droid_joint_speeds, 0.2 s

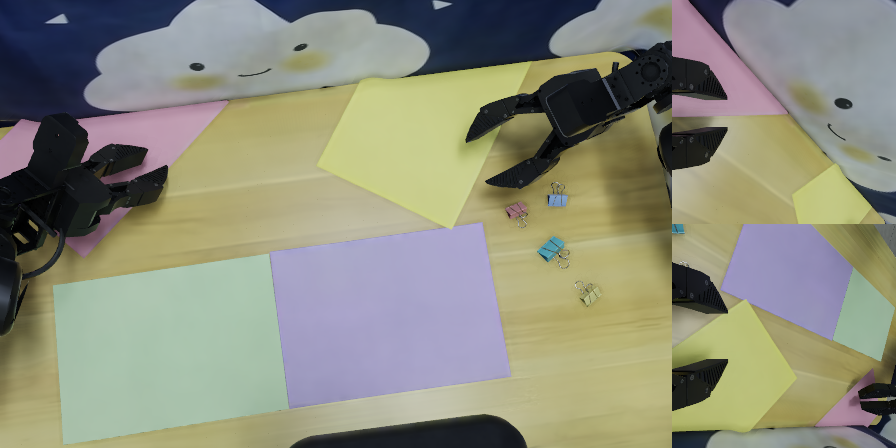R joints -26 -55 28 -92 -8 -2 85, 428 -209 79, -10 61 -78, 95 30 11, 55. L joints -12 54 -13 -114 28 55 -36, 482 235 51, 43 -48 -77, -74 -67 0, 33. Camera 156 25 1018, 22 -3 -98, -13 -99 0

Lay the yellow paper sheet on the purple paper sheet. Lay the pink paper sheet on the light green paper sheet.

[-0.47, 0.34, 0.31, 0.60, 0.19, -0.65, 0.60, 0.57, 0.00, 0.00, 0.00, 0.00, 0.00, 0.00, 0.00, 0.70]
